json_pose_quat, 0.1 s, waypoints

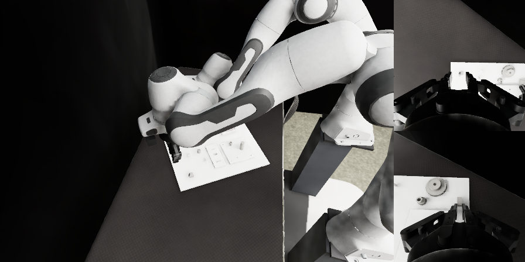R 703 -115 43, 47 34 -82, 60 -80 1, 11. L 622 207 186, -1 1 -100, 58 -81 -1, 32. Camera 407 676 890, 18 -63 -75, -96 -27 0
{"right": {"position": [0.703, -0.115, 0.043], "rotation": [0.089, -0.905, -0.301, -0.287], "gripper": 0.011}, "left": {"position": [0.622, 0.207, 0.186], "rotation": [0.004, -0.953, -0.304, 0.005], "gripper": 0.032}}

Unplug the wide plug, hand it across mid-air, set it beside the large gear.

{"right": {"position": [0.706, -0.114, 0.043], "rotation": [0.095, -0.905, -0.297, -0.289], "gripper": 0.000}, "left": {"position": [0.621, 0.208, 0.187], "rotation": [0.002, -0.955, -0.298, 0.003]}}
